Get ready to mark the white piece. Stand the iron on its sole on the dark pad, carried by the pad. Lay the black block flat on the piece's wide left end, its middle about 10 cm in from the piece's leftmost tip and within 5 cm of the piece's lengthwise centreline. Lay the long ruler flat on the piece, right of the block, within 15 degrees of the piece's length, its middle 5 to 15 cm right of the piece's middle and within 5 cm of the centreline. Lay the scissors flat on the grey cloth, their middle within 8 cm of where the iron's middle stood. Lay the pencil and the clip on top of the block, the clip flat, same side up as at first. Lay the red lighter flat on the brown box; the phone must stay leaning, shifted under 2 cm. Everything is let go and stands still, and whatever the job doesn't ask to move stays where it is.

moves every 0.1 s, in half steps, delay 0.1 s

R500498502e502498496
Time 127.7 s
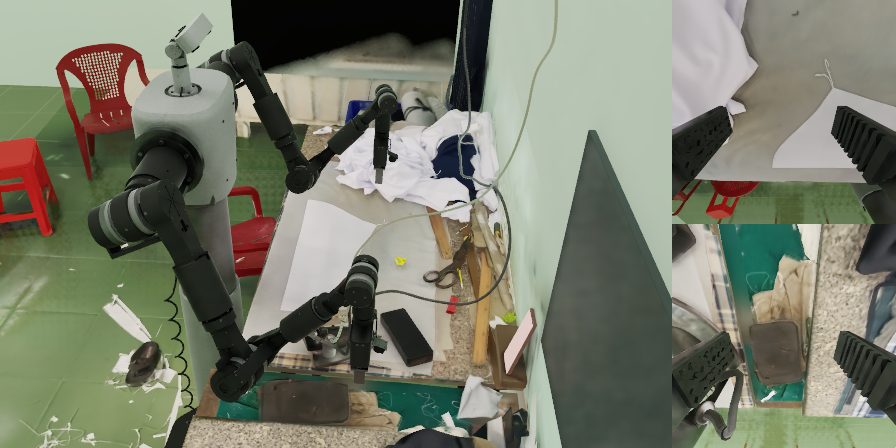C534 R513792531499600502490502401080e453779526 L532792747498600501492501400080e474777725

R504488504500494498500e504490484 L502498496
R507478509500486496500e507482469 L502498496
R505470512498482496500e510474455
R501468512498480498500e511464445
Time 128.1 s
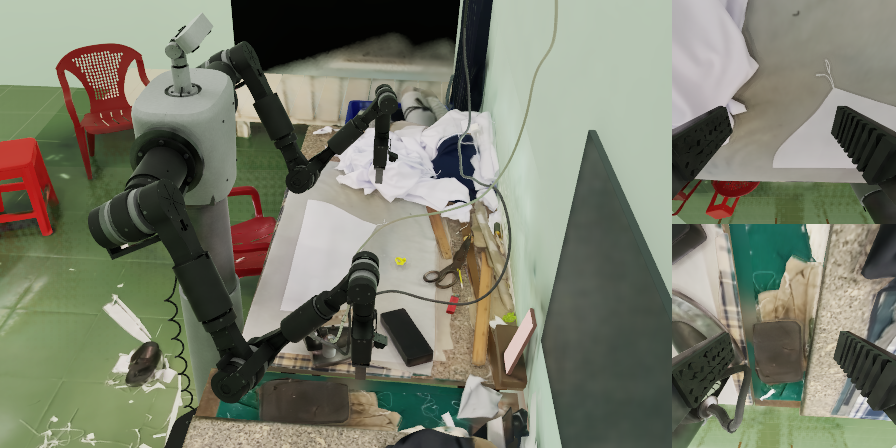C534 R513790534499600503496503400080e454777522 L532792747498600501492501400080e474777725

R495466511498476500500e512456435
R483466508496474504500e509448427
R470468503497476508500e507442421
R457472496497478512500e502438419
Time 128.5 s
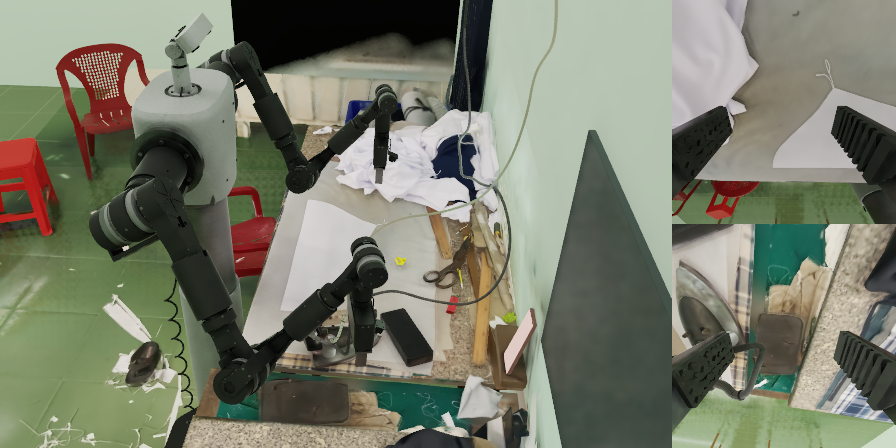C534 R510784538495600502515503401080e455767507 L532792747498600501492501400080e474777725

R446476485496480516500e496434418
R436478478496484518500e492432420
R429476473496488522500e487432425
R429476467496490524500e485432431
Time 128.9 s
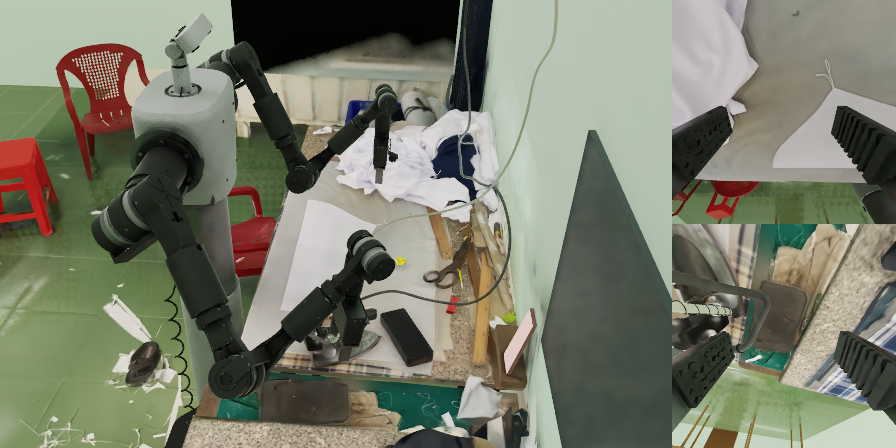C534 R498780537483599500525505403080e455756494 L532792747498600501492501400080e474777725

R430478464496494522500e482438437
R434478466496498522500e481444448
R445478471498498518500e482454458
R458482478499500514500e485466469
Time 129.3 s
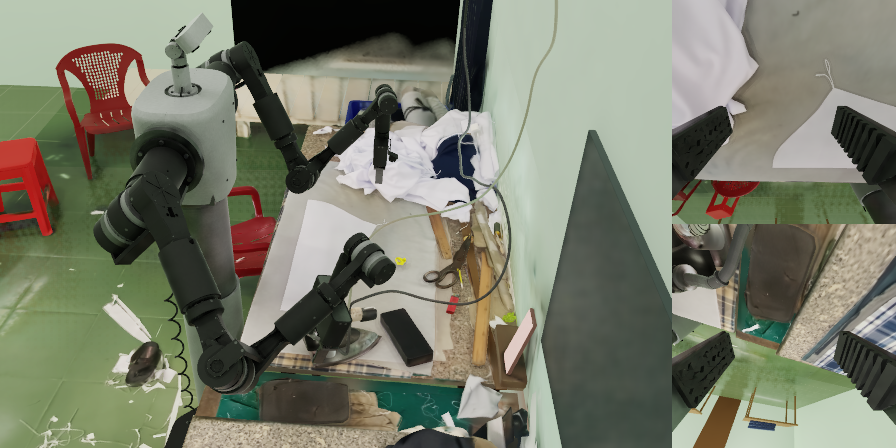C534 R484776532466594498528508404080e451745483 L532792747498600501492501400080e474777725

R474488484499500508500e490478481
R491494493e497490492
R498496496
R498496498
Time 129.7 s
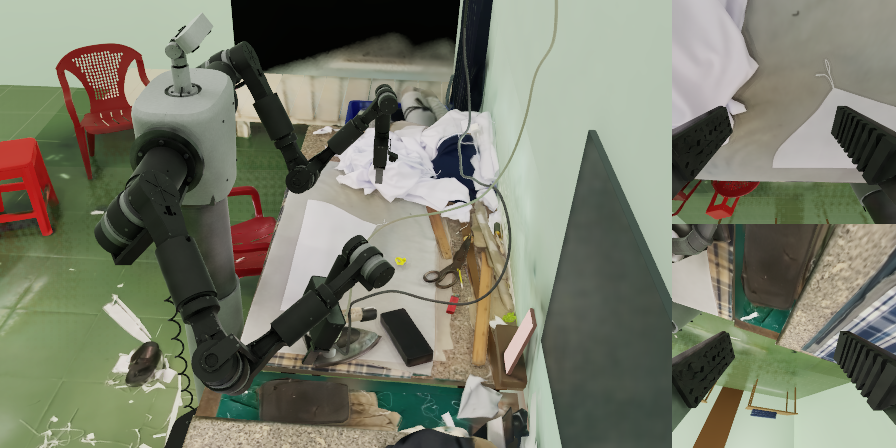C534 R480775529462592497527509404080e450741479 L532792747498600501492501400080e474777725

R498496498
R498496498
R498496500
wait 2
R500502518
R499506536498500500500
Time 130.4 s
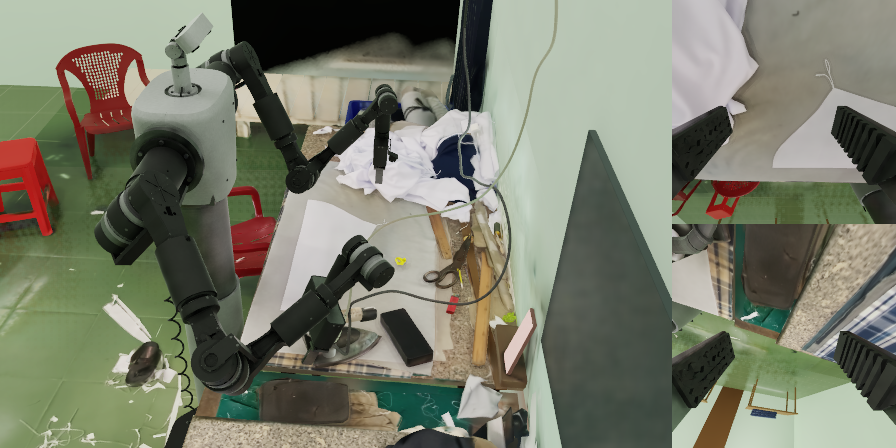C534 R480775529462592497527509404080e451742480 L532792747498600501492501400080e474777725

R497514575496500500489
R496522603494498499489
R496524623494496499486
R496524629494496501490
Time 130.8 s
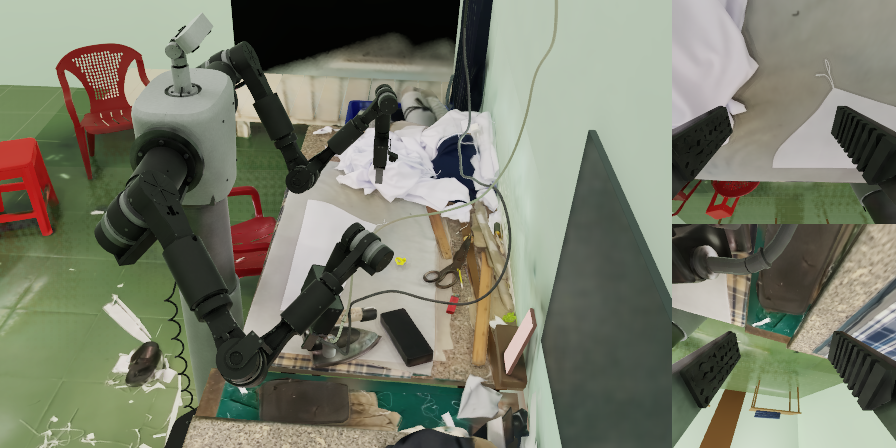C534 R479778545462592494525504403068e458747491 L532792747498600501492501400080e474777725

R506526628496496498487e558522601
R516528627498496498490e554512599
R544530598498498496495
R565532574501498494500
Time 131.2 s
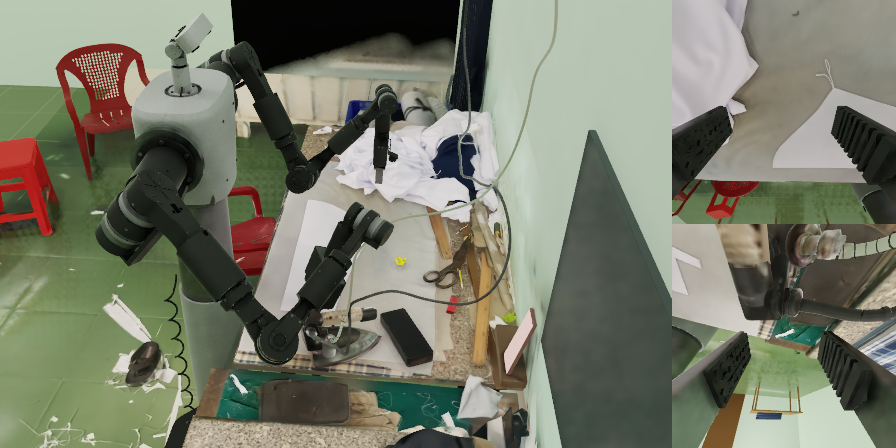C534 R482784570463592490527500404054e469752510 L532792747498600501492501400080e474777725

R557524547501498494500
R543516530
R522506516
R505500506
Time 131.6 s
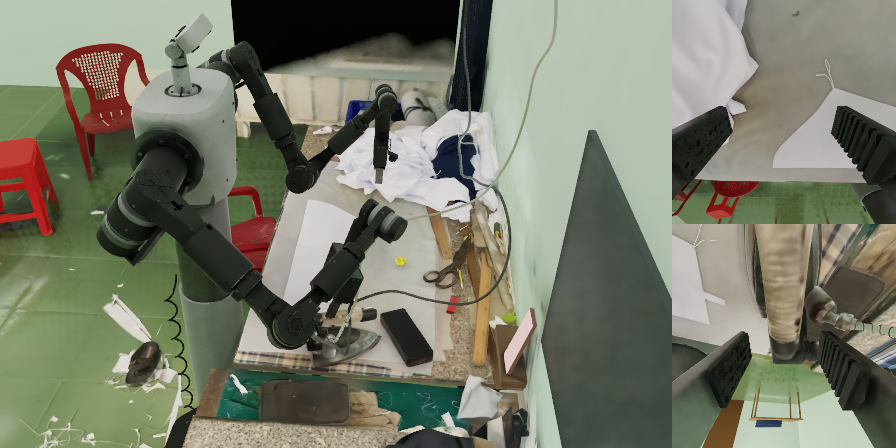C534 R493789579466594490527499404053e474751518 L532792747498600501492501400080e474777725

hold
hold
R512514503502500498500
R523528506502498498500
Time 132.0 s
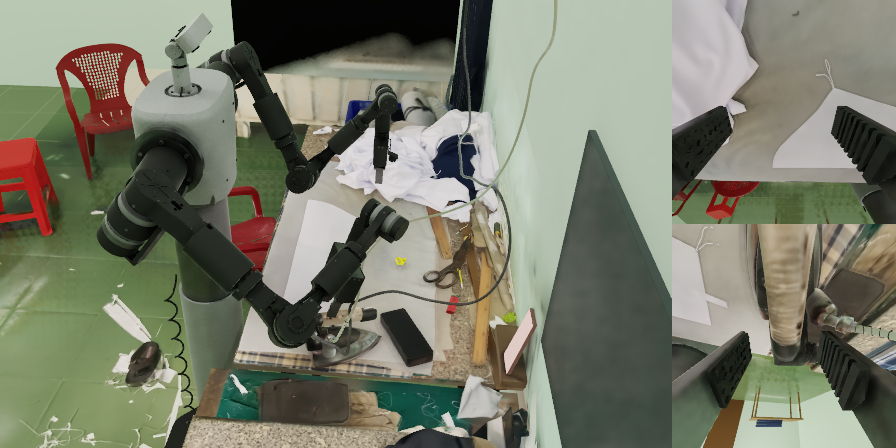C534 R494789579467594490527500404053e474751519 L532792747498600501492501400080e474777725

R520540504
R515548505500498500500
R506542503
R500534502
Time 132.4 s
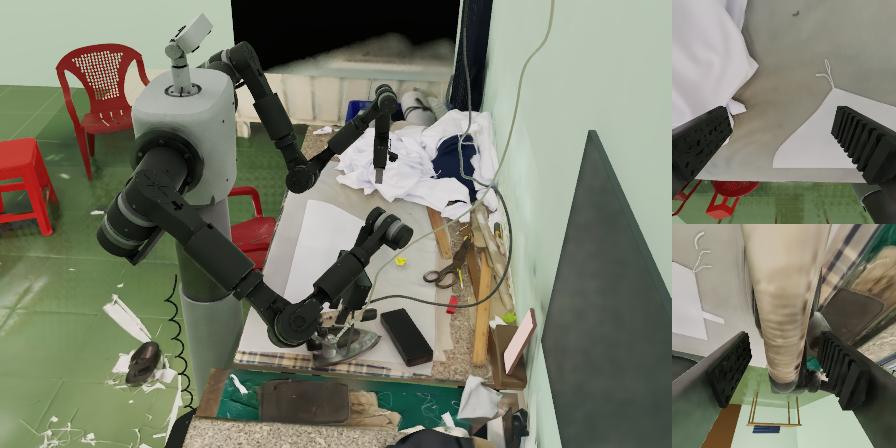C534 R498797580469595490528500404053e474751520 L532792747498600501492501400080e474777725

R498518500500500500460
R498506500500500500460
R500500500500500500463
R500500500500500500468
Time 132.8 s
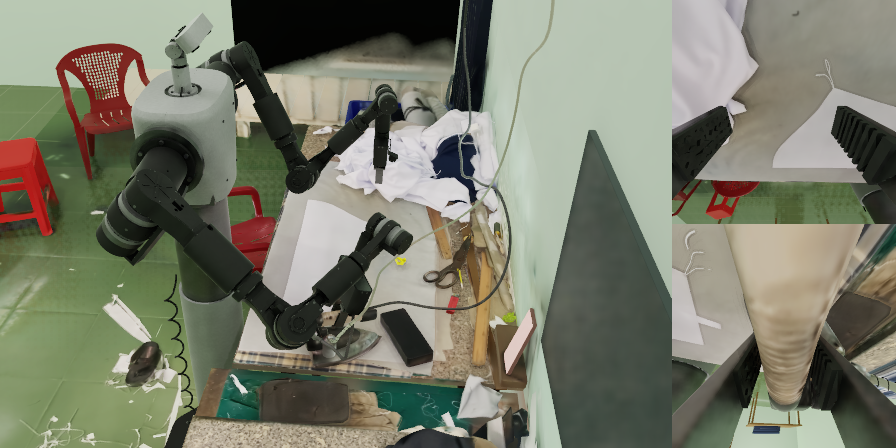C534 R498800580469594490528500404033e473753520 L532792747498600501492501400080e474777725

R500500500500500500467
R498500500500500500467
R500492500
R500484500
R500466496
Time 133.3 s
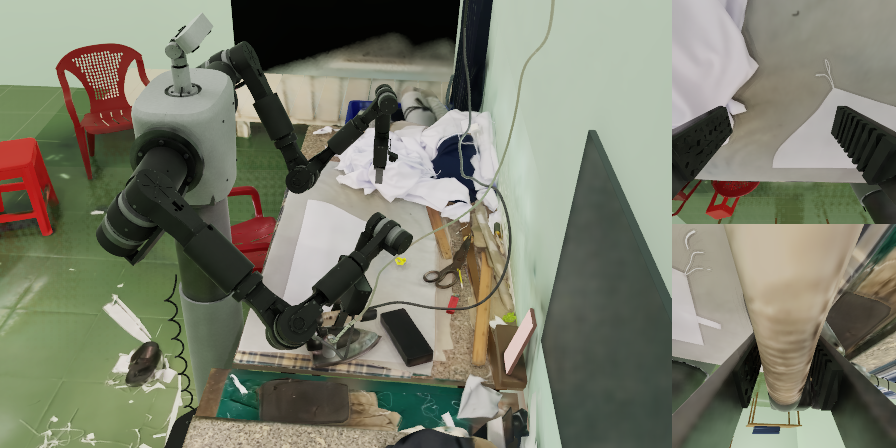C534 R498800580468594490529500404033e473752520 L532792747498600501492501400080e474777725

R499450492498500502490
R489454469500506502490
R475464444500512500490
R465484425500514500490
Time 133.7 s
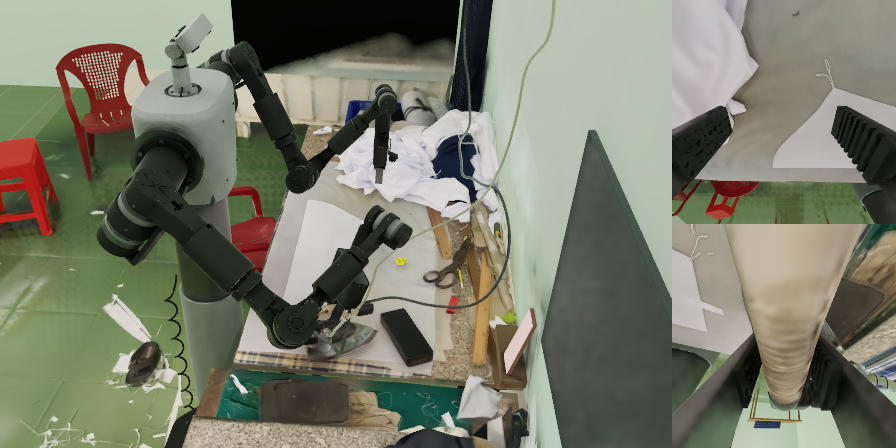C534 R494791574466594491525500403033e471751515 L532792747498600501492501400080e474777725

R460498421500514500490
R458502420498516500490
R458502420498516500490
R458502420500516498490
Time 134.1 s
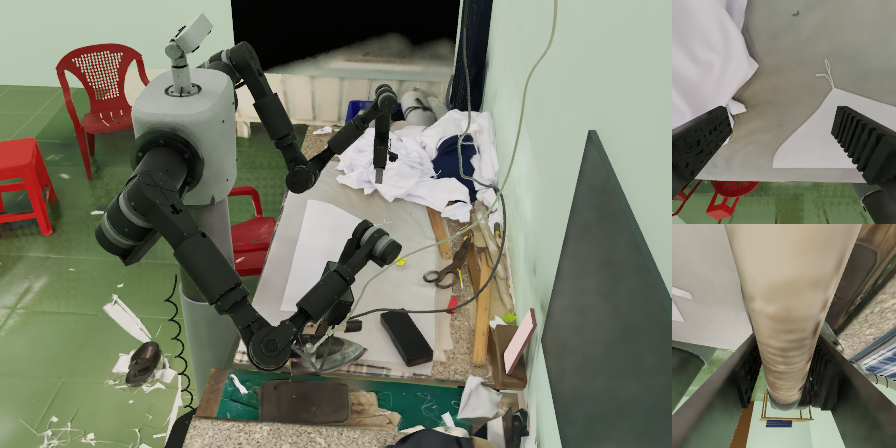C534 R487791561465594494517500401033e463752501 L532792747498600501492501400080e474777725

R456502418500518500490
R457518426498516500490
R459532434498514500490
R470542459500508500490e449488453
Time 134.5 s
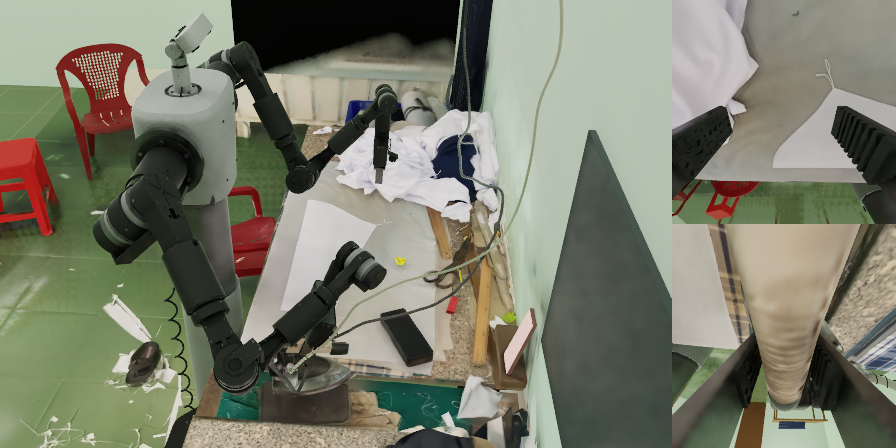C534 R479794546466594498506500400033e451751487 L532792747498600501492501400080e474777725

R480548480e469492473
R485544491
R488542497
R492536499
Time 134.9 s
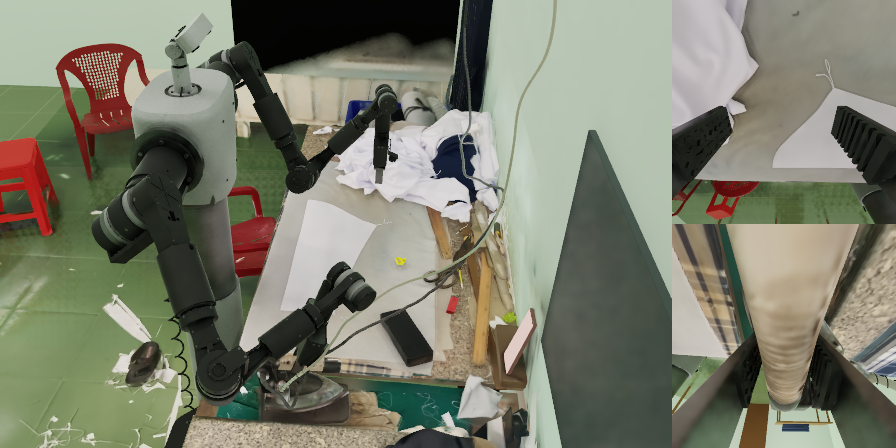C534 R475803542466594499503500400033e444751481 L532792747498600501492501400080e474777725

R494530499
R498516498
R498504500e504492498
Re506490497
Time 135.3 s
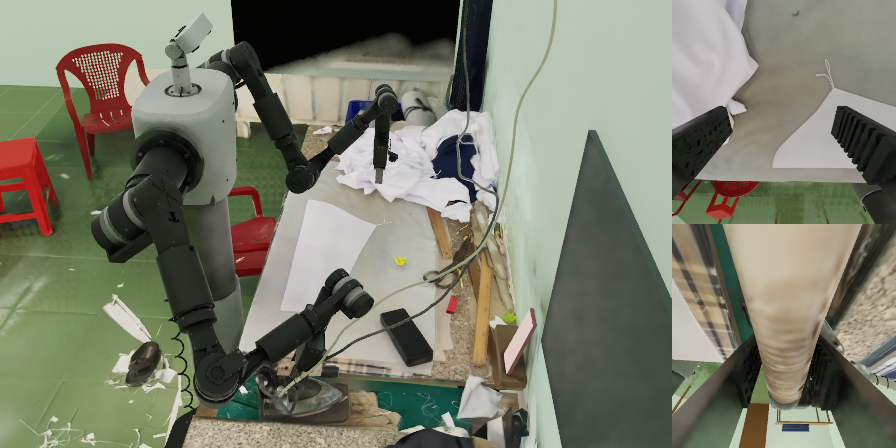C534 R474806542466594499503501400033e442752481 L532792747498600501492501400080e474777725

hold
hold
hold
R500500498498500500528
R500500498498500500528
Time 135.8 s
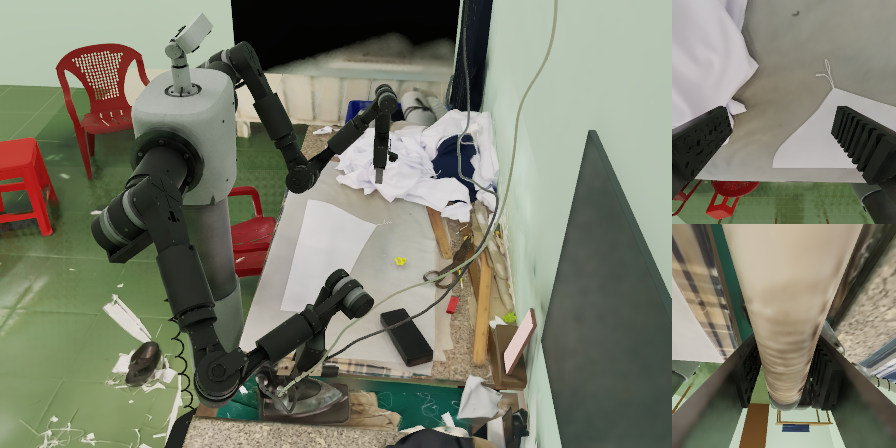C534 R474807542466594499503500400036e442751480 L532792747498600501492501400080e474777725

R502500500500500500522
hold
hold
hold
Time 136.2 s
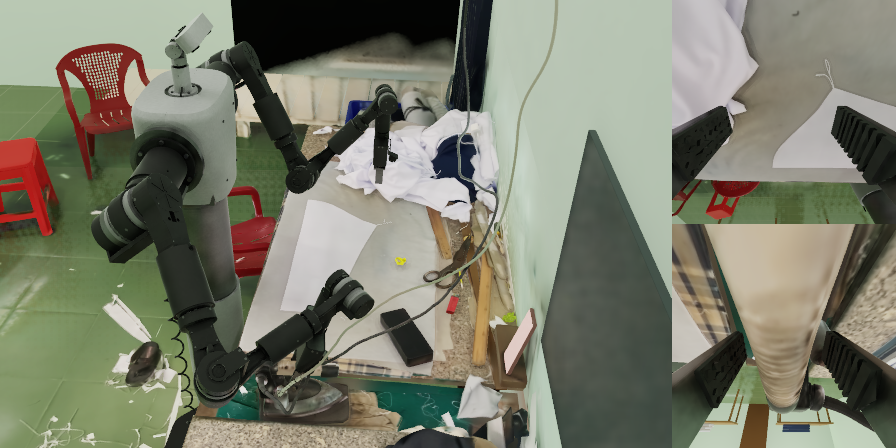C534 R474807542466594499503500400060e442751480 L532792747498600501492501400080e474777725

hold
R500484500 L501500488500502498500
R500468500 L500502476498504498500
R502450500 L499502470498506498500
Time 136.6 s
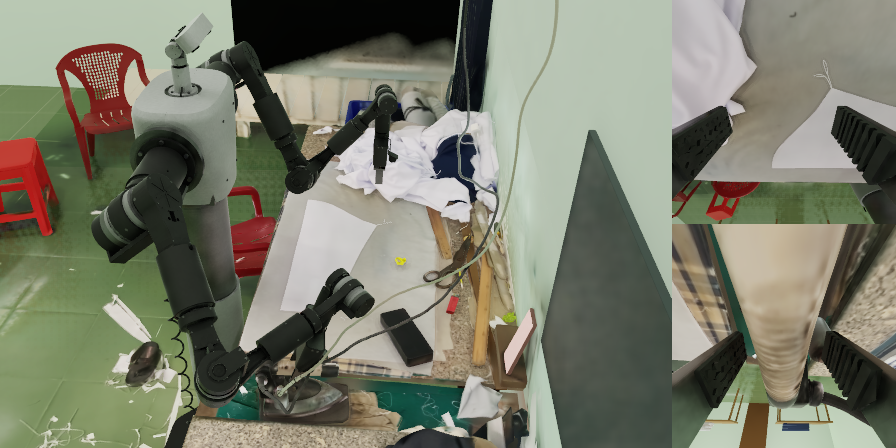C534 R474805542465594499503500400060e443750480 L532792745498600500491500400080e474777724

R502438500 L501502470498506496500e491512513
R504448500 L504504435493514493500e480518504
R504464500e513470491 L503508407493522489500
R502484500e509472491 L503510379489526487500
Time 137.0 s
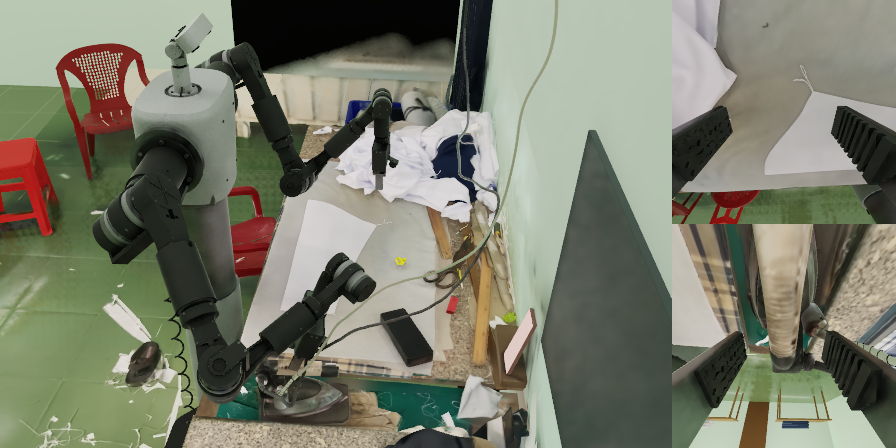C534 R474795542465594499503500400061e446747480 L533793734503600497483498402080e471779723

R502494496 L499510367487528487500e463518473
L499510365489528487500e467520487
L500512373491528485500
L502512369489528485500
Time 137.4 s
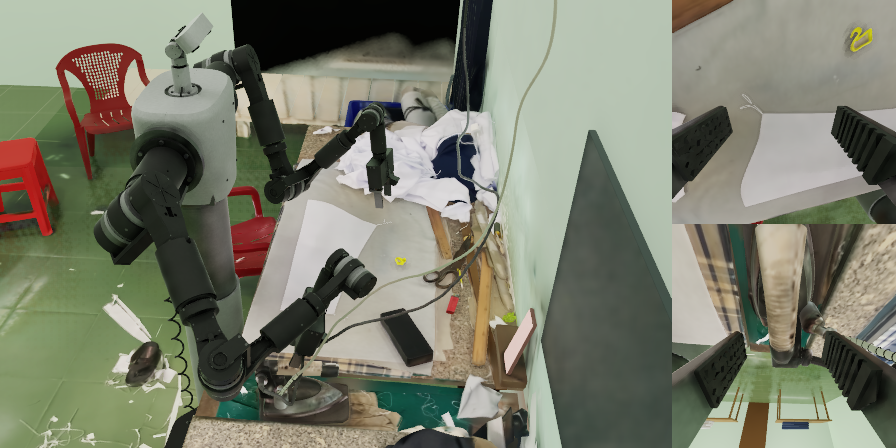C534 R474793542466594499503500400061e447743478 L535795708512598487463493407080e464782717

L499512367489528487500e480512496
Re503482494 L500510369489528487500e489512507
Re503478492 L500512375491528487500
L500510373489528487500
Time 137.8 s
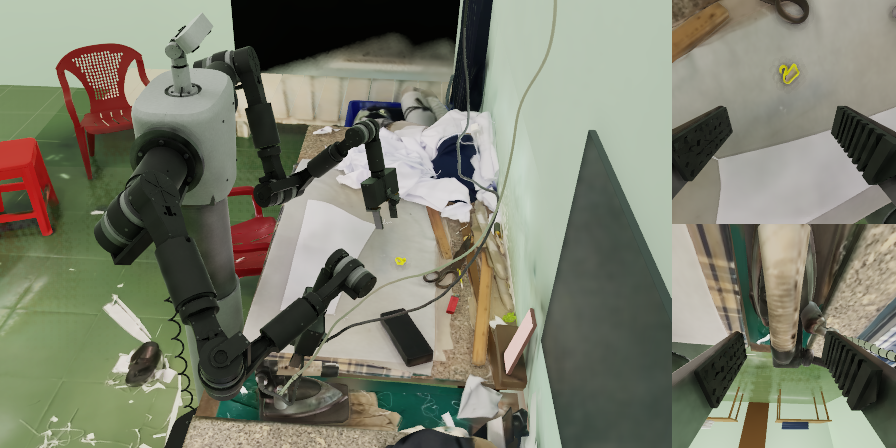C534 R474793542466594499504500400061e447742478 L536796680520595475445490417080e460784715

L500510369489528487500e505502510
L502510371491526487500e518500516
L503512379493528485500
L502510375491528485500
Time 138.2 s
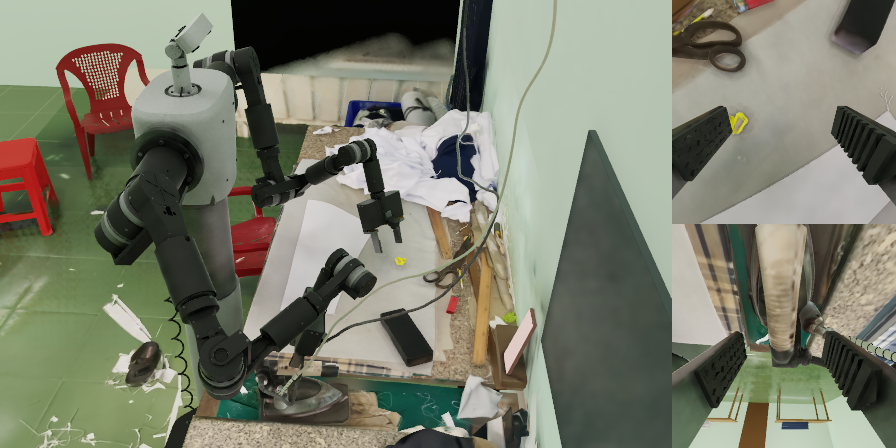C534 R474793542466594498504500400061e447741477 L536799653523590463428490431080e460784715

Re503480494 L502508371489526487500e528486501
Re505478493 L502508371489526487500e541480508
L506510379493528485500
L504508375491528485500
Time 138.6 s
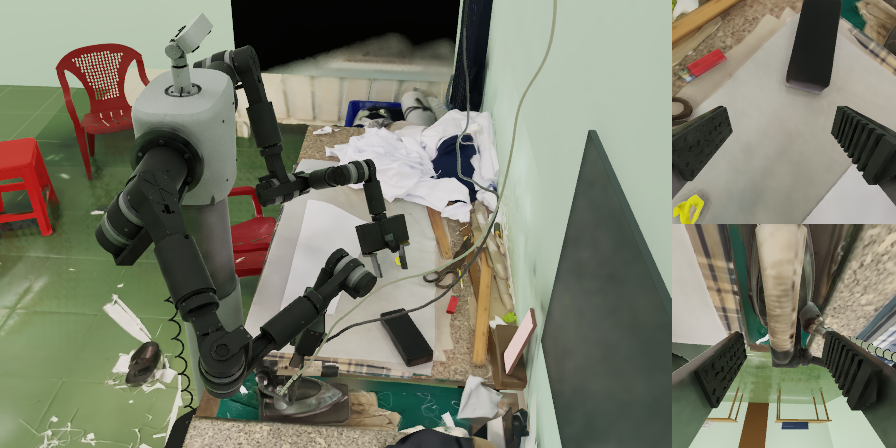C534 R474793542466594498504500400061e447739477 L537801625523584451415493448080e465780713

L504506371489526485500e543460484
L505528389493520489500e552458495
Re503480494 L514548412497514490500
Re505478493 L513550445500508496500
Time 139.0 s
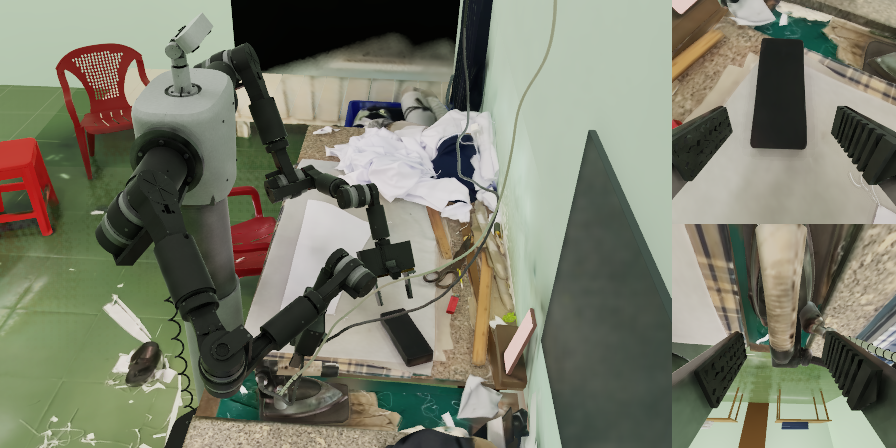C534 R474793542466594499504500400061e447738476 L538805600522577440407498463080e473773710

L509542469e528474499
L509526485e527482507
L508514495
L504504500
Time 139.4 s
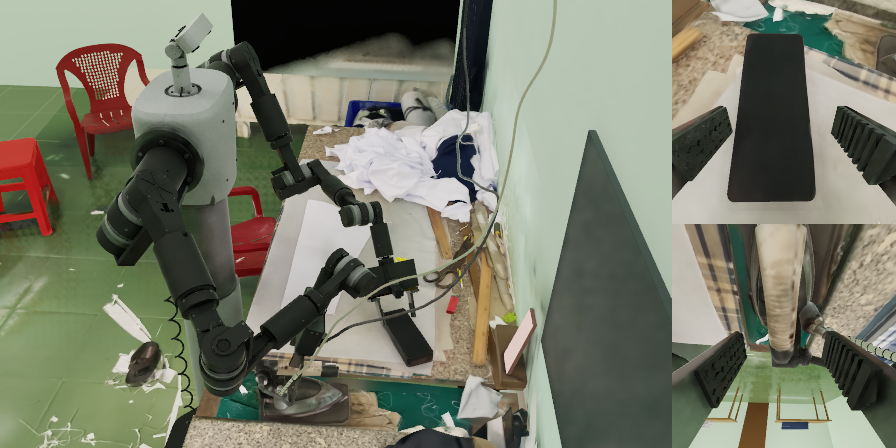C534 R474793542466594498504500400061e448736476 L540812593521577440406499465080e478768709

hold
hold
hold
hold
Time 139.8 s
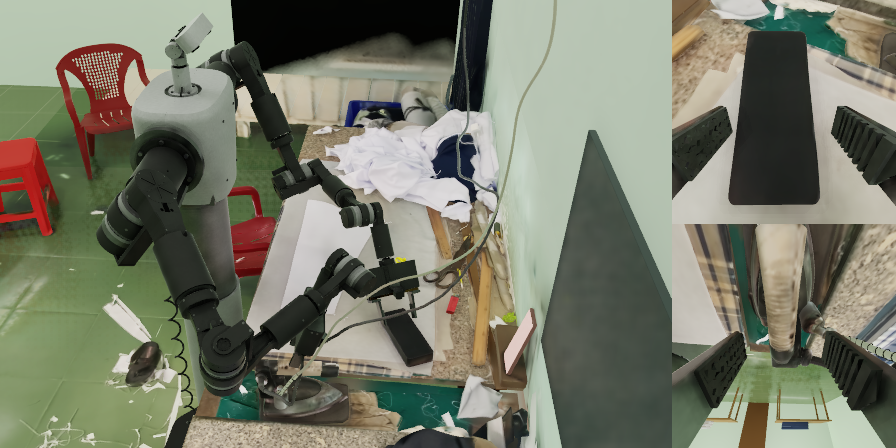C534 R474793542466594498504500400061e448736476 L540813593521577440406499465080e478768708

L508504499500498498500
L518506496500494498500
L513512491
L507516485e516482496
L508524483e520476494
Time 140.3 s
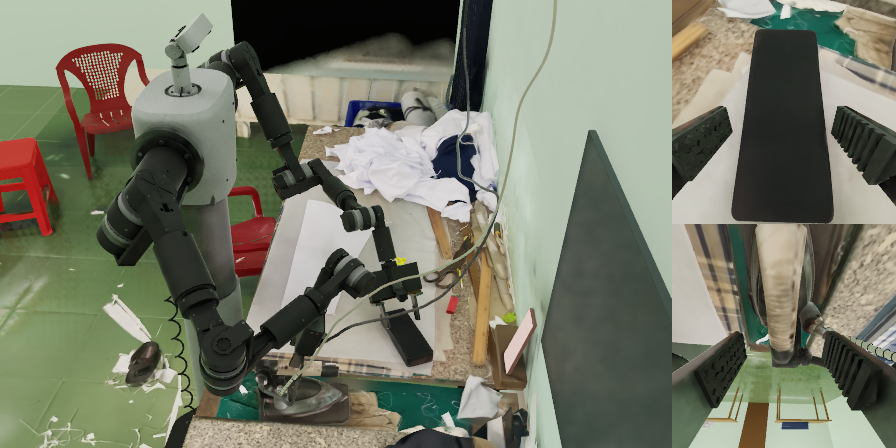C534 R474793542466594498504500400061e448736476 L542815591523577440407499463080e480766707

L510526479
L510526479
L512524481
L509514491502502498460
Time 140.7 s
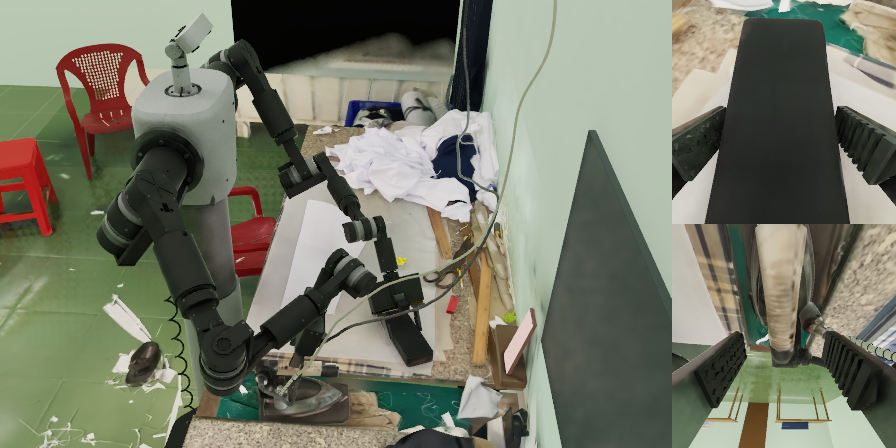C534 R474793542466594498504500400061e448736476 L544821587523577440407499463080e484761706

L506502499502502498460
L502500500500500500460
L500500500500500500460
L500500500500500500460
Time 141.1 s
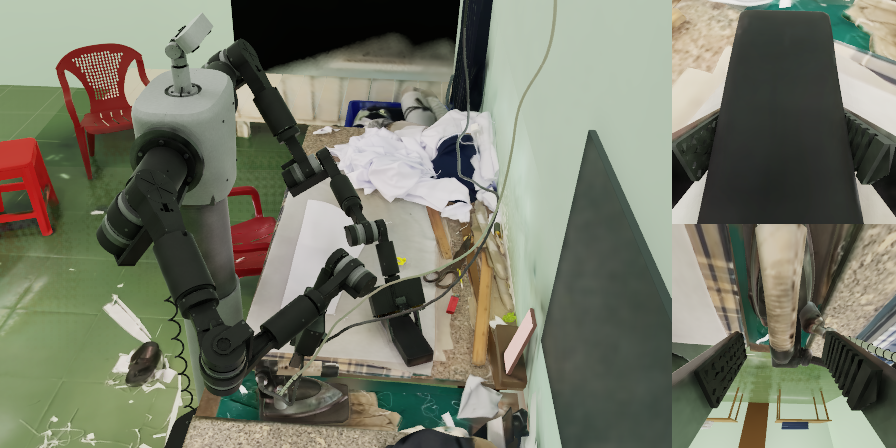C534 R474793542466594498504500400061e448736476 L545822587523577441407499463074e486757705

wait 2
L500488500
L500478502
L496452516500504500490
L491430527498508500490e499526532
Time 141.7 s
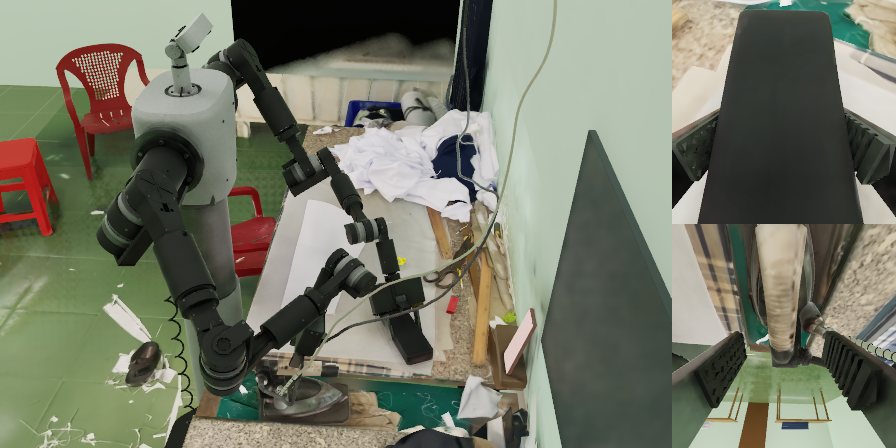C534 R474793542466594498504500400061e448736476 L544820588522578441407499464074e487758708

L481448572498524498490e499550572
L466476606496536502490
L468498630500540502490
L473502637502540500490e505534614
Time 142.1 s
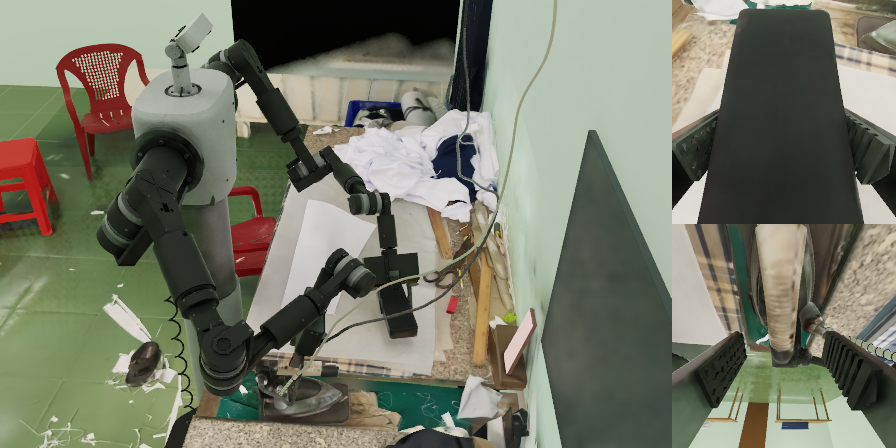C534 R474793542466594498504500400061e448736476 L537811604508577437401499485074e488765723

L470498631500542500490e493532599
L466498630498540502490
L468496630498540500490
L468498630500542500490
